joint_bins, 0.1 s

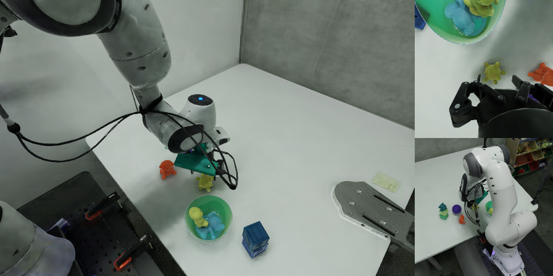R joints -1 39 -1 -129 3 168 -30, 507 -18 61, -1 0 -100, -43 90 0, 87. Camera 179 -394 726, 50 53 -68, 72 -70 -2

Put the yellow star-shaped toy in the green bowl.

128 131 128 129 128 130 128 254
